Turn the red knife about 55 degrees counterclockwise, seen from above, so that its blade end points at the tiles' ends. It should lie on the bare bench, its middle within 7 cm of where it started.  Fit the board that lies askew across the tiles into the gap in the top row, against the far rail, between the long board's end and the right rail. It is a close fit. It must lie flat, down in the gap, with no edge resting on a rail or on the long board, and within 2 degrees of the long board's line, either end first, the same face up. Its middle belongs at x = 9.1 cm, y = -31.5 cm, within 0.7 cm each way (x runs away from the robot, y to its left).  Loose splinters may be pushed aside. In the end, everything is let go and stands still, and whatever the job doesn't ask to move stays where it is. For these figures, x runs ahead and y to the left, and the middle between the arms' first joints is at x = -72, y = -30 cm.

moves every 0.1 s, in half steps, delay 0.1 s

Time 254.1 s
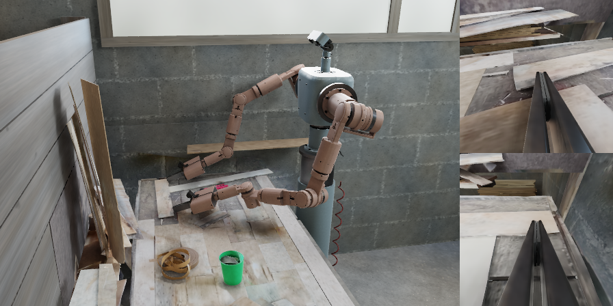C520 R421711738409540488487500599000e514617781 L439710656407536510511500599000e571671604

Re499504510 L496502500
Re499506510 L496500500
hold
hold
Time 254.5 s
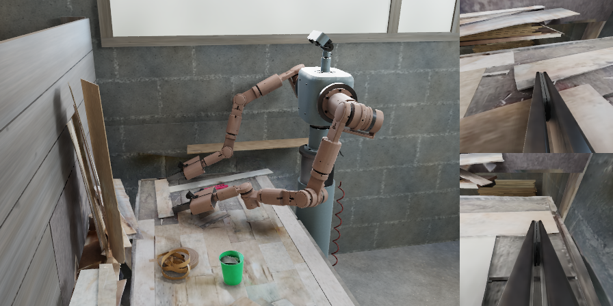C520 R421710738409540488487499599000e514618782 L439710655407537510510500599000e571671604

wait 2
L494500499
R502502500 L490500499
L490500497
R500502500 L492500499500498500500
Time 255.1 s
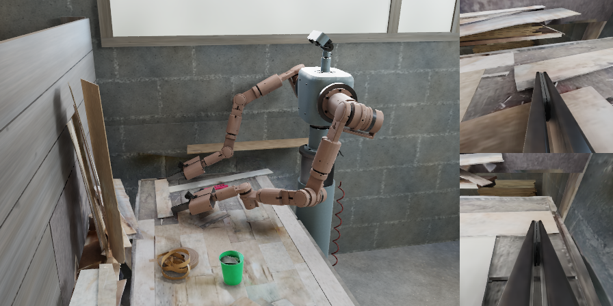C520 R421711738409540488487500599000e514618782 L438710655407537510510500599000e570671604

R500504500 L492500499
R502504500 L492500499
L492500497
R502502500 L494500499
